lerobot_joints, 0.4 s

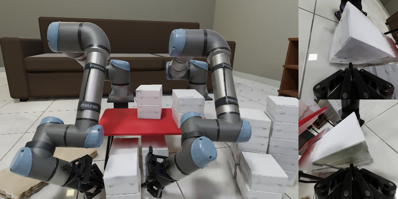R joints -99 -154 -80 -71 133 -96, 588 -294 51, -29 74 -61, 87 -6 -50, 0. L joints -100 -156 -69 -71 54 82, 601 -155 53, -45 -51 -73, -87 5 50, 1. Camera 1203 -216 569, -95 12 -28, 12 99 1
{"right_j1.pos": -99.0, "right_j2.pos": -153.7, "right_j3.pos": -79.7, "right_j4.pos": -70.8, "right_j5.pos": 133.0, "right_j6.pos": -96.3, "right_grip.pos": 0, "left_j1.pos": -100.3, "left_j2.pos": -156.2, "left_j3.pos": -68.6, "left_j4.pos": -71.1, "left_j5.pos": 54.4, "left_j6.pos": 82.2, "left_grip.pos": 1}

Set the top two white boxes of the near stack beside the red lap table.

{"right_j1.pos": -99.2, "right_j2.pos": -151.7, "right_j3.pos": -84.9, "right_j4.pos": -67.8, "right_j5.pos": 133.0, "right_j6.pos": -96.6, "right_grip.pos": 0, "left_j1.pos": -100.7, "left_j2.pos": -153.5, "left_j3.pos": -74.7, "left_j4.pos": -67.3, "left_j5.pos": 54.0, "left_j6.pos": 81.9, "left_grip.pos": 0}
